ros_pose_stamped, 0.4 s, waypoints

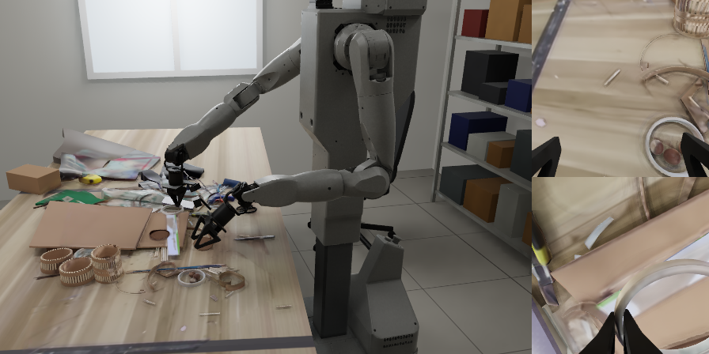R 618 -201 92, 0 -1 -100, 62 78 0, 6. L 593 305 175, 77 11 -63, 0 -98 -18, 89. Base. Camera 714 1691 890, -23 -91 -34, -97 24 0
right_pose: {position: {x: 0.6181, y: -0.2014, z: 0.0925}, orientation: {x: 0.329, y: 0.944, z: -0.003, w: 0.001}}
right_gripper: {position: 0.0061}
left_pose: {position: {x: 0.5927, y: 0.3045, z: 0.1747}, orientation: {x: -0.902, y: 0.039, z: -0.422, w: 0.080}}
left_gripper: {position: 0.0889}
base: {forward: 0.0000, left: 0.0000, turn_left: 0.000}

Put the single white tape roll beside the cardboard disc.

right_pose: {position: {x: 0.6515, y: -0.1964, z: 0.0643}, orientation: {x: 0.437, y: 0.900, z: -0.001, w: 0.003}}
right_gripper: {position: 0.0000}
left_pose: {position: {x: 0.5927, y: 0.3045, z: 0.1746}, orientation: {x: -0.903, y: 0.039, z: -0.421, w: 0.080}}
